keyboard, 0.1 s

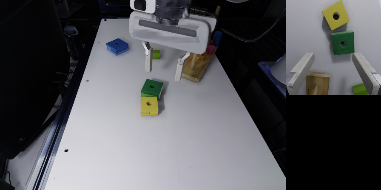R 65 320 395, 1 100 -1, -90 1 44, 78. Camera 412, 1 73 69, 100 -1 0

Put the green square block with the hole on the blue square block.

> a2 f7 q1
